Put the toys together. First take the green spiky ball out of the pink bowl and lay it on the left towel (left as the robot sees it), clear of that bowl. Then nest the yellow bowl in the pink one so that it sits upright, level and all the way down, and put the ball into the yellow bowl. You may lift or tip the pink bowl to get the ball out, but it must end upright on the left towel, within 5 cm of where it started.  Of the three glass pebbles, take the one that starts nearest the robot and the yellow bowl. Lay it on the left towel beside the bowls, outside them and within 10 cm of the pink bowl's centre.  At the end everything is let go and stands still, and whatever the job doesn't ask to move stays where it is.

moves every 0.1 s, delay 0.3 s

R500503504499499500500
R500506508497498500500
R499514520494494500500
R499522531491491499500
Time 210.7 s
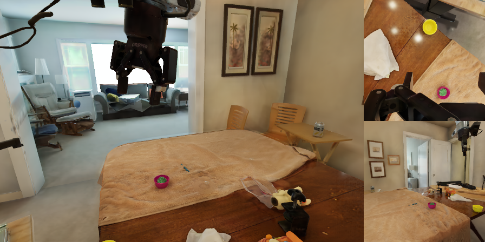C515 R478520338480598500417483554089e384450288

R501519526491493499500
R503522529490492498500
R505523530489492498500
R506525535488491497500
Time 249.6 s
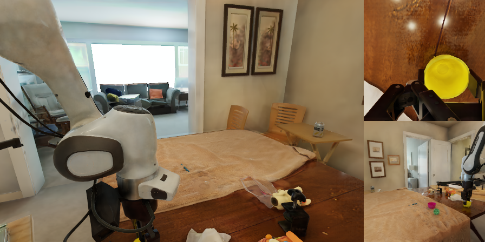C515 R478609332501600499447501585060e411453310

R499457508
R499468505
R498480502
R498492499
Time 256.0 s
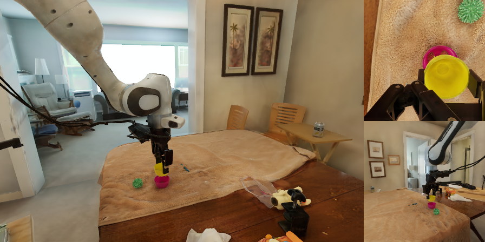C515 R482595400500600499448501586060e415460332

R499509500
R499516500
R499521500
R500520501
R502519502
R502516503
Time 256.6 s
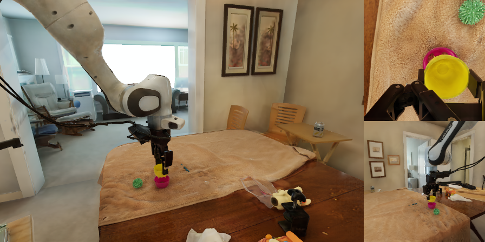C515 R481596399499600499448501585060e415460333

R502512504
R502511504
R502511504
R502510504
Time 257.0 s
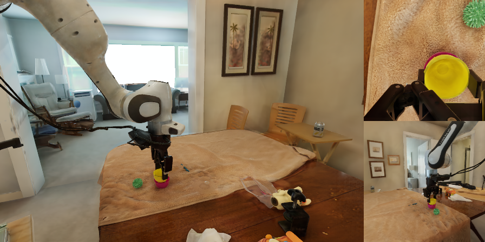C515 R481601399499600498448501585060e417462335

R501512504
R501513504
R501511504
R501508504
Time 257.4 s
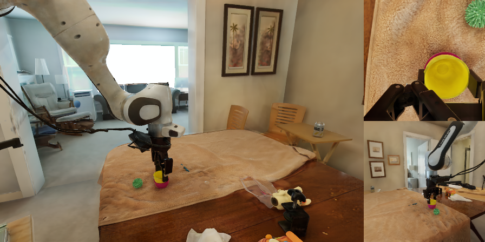C515 R481603399499600498448501585060e417463336

R501506504
R501505504
R501505504
R501505504
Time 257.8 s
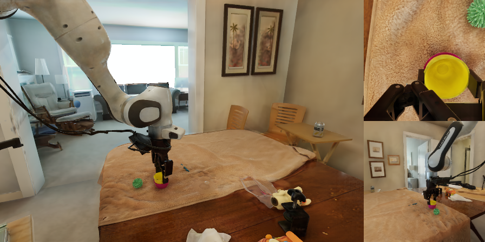C515 R481605399499600498448501585060e418463337

R500505504
R500505503
R499503500
hold
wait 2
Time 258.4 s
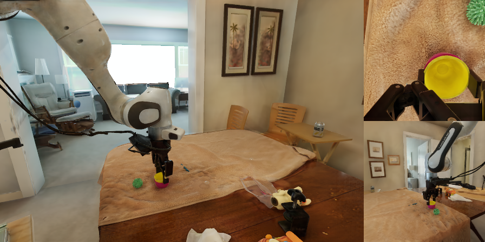C515 R481606400500600499448501585060e418464337

hold
R499501499500501500518
R499501499500501500518
R499501499500501500518
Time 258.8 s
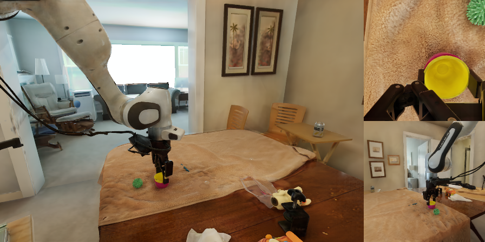C515 R481606400500600500448500585060e418464337

R499501499500501501518
R500499499500500501509
R502497498
R503496499
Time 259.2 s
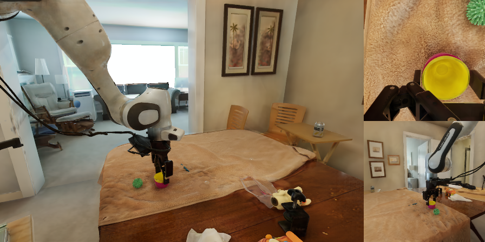C515 R481607400500600500448500585078e418464338

R502496499
R501496500
R500496501
R500496501
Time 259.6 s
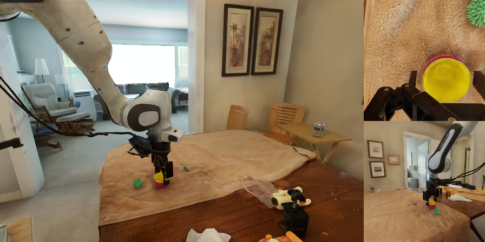C515 R481607400500600500449500586078e419464338

R499497500
R499492499
R498488498
R494474498499500500480
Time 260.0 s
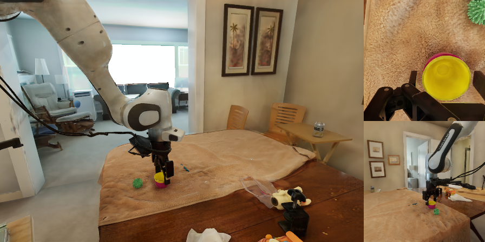C515 R482606400500600500448500586078e419464337

R490462497499500500480
R476467496499500500483
R462476494499500500494
R453488492
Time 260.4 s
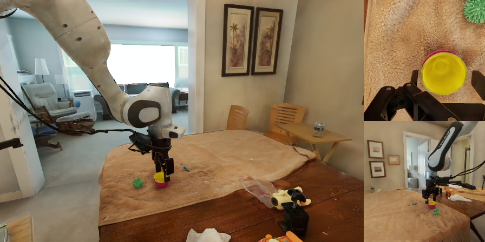C515 R482603401500600501448499585070e417462336

R458496491497501499500
R463500490497502499500
R471501491498502498500
R475502492499502498500
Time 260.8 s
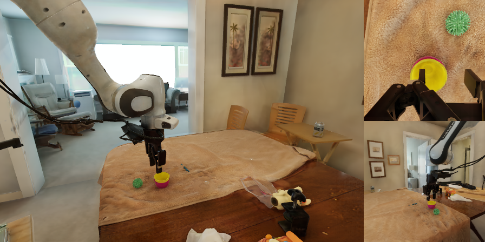C515 R473595401499600502447497585058e412458330

R479501493499502498500
R483501495499502497500
R485501496499502497500
R490501497500502497500
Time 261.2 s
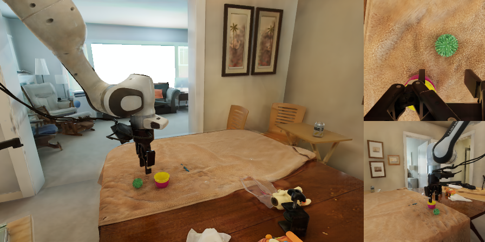C515 R465595400497600501447498585058e409456328

R490501497500502497500
R490502497500502497500
R489502497500502497500
R490502498500502497500
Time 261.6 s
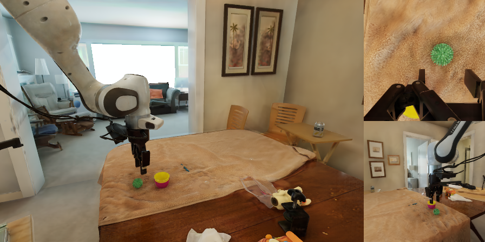C515 R461595399497600500447498585058e407455327

R492501498500502497500
R495501498500501497500
R497501498500501497500
R498501498500501497500
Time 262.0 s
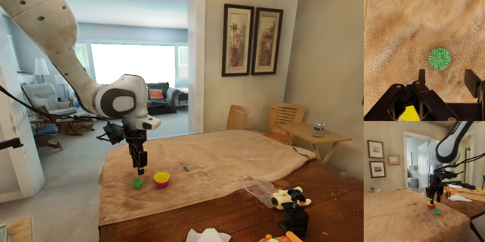C515 R459595399497600500447498585058e406455326

R498501498499502497500
R498501498
R498500499
R500500499
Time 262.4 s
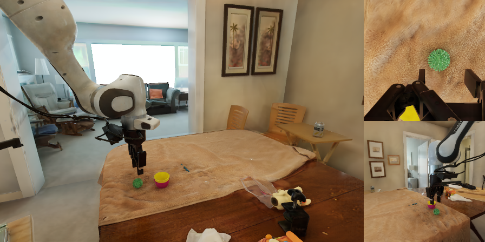C515 R458595399499600500447499585058e406455326

R502500499
R502500499
hold
hold
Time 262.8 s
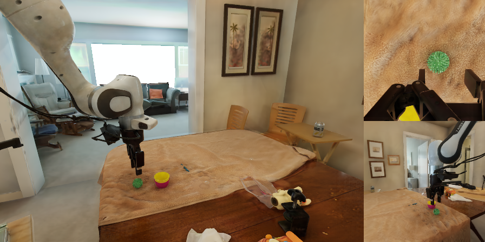C515 R457596399500600500448500586058e405455325

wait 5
R500505500
R500511500
R500522500
R499533500
R499536500
R499535501
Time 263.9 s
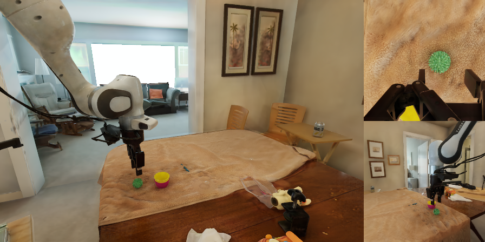C515 R457596399500600500449500586058e405455326

R500529503
R500523504
R500515505
R500510505
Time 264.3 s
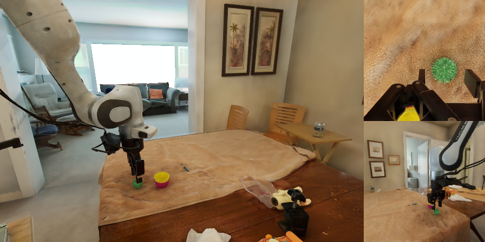C515 R457605397501600499449501586058e408457330

R500506506
R500505506
R500505506
R500505506
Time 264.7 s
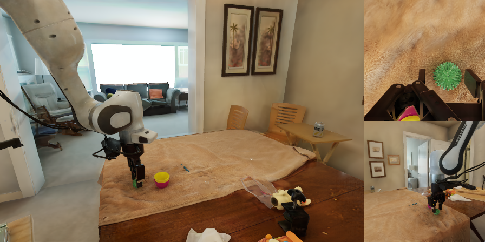C515 R457607397501600499448502586058e409458333

R500505506501500502460
R500504504501499502460
R501503502501499501460
R502501500500499500460
R502500499500499500466
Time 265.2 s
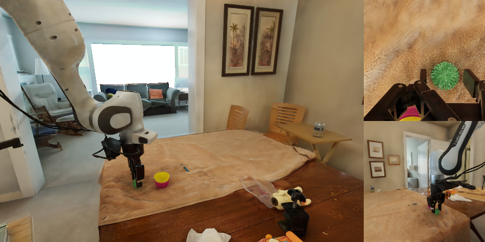C515 R457608399500600500449500586045e410459334

R502500499500499500473
R502500499500500500473
R501500499500500500473
hold
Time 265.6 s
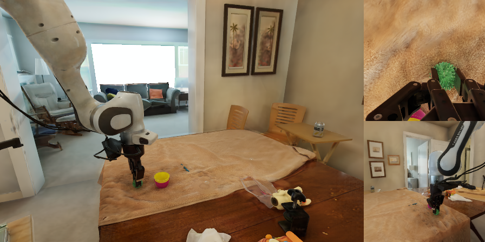C515 R457609399500600500448500586027e410459334

hold
hold
hold
R500495499
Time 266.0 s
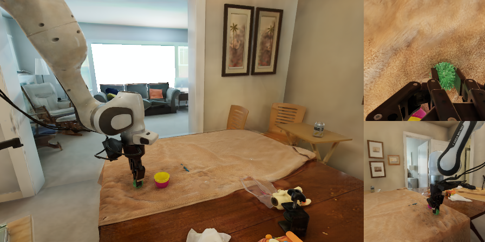C515 R457609399500600500448500586027e410459333

R500490499
R500475499
R500460499
R514449498
R529442496
R542456494
R547472493
R544488494
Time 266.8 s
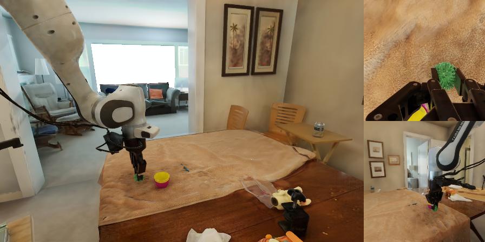C515 R459601401500600501448499586027e409457331

R535501496497499501490
R528508499497499501490
R520511501497500501490
R513512502
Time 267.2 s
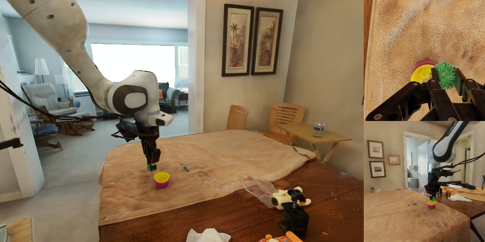C515 R475592399501600502449498586027e410457328

R508511502
R506510501
R505508501
R504505501
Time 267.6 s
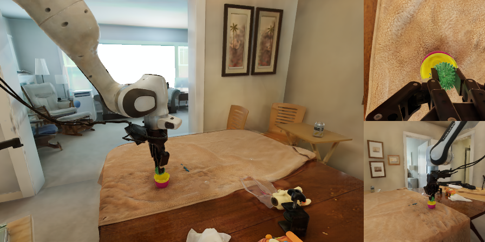C515 R480596399501600501448500586027e414459331

R503504501
R502505502
R502506502
R502505502
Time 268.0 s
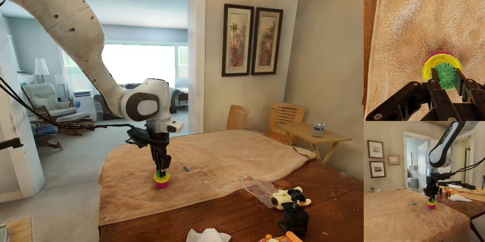C515 R480599399500600499448501586027e415461333

R502502502
R502500502
R501498502
R501497502
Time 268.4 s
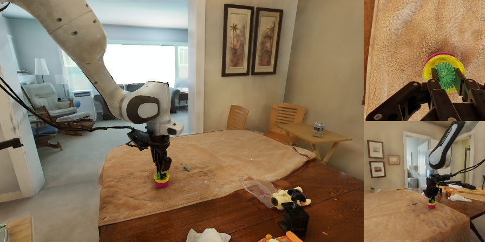C515 R481601399500600499448501586027e416461334

R501497502
R501497501
R500498500
hold
hold
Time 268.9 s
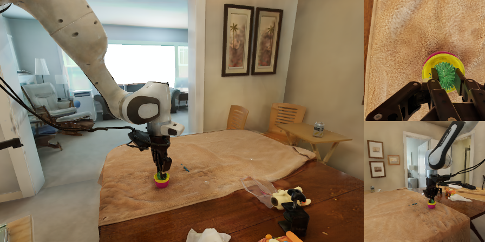C515 R481601400500600500448500586027e417462335

hold
R498499500
R498499500
hold
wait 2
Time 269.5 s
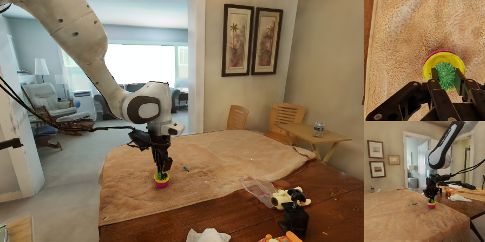C515 R481601400500600500449500586027e416462335

hold
hold
R499499499500500501521
R499499499500500501521
R499499499500500500521
